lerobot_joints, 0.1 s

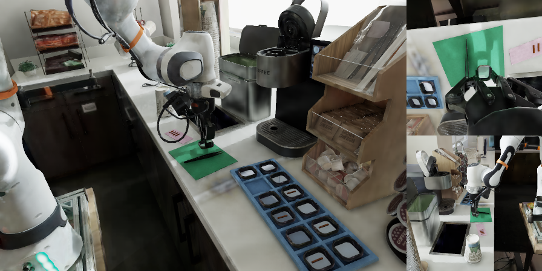R joints 2 10 13 -135 -4 145 25, 491 128 31, -1 0 -100, 14 99 0, 41. Camera 193 -551 468, 34 80 -49, 89 -44 -9
{"j1.pos": 1.8, "j2.pos": 10.0, "j3.pos": 12.5, "j4.pos": -135.2, "j5.pos": -4.2, "j6.pos": 144.9, "j7.pos": 25.0, "grip.pos": 47}

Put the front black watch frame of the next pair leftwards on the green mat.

{"j1.pos": 2.0, "j2.pos": 10.9, "j3.pos": 12.6, "j4.pos": -135.4, "j5.pos": -4.6, "j6.pos": 146.3, "j7.pos": 25.7, "grip.pos": 1}
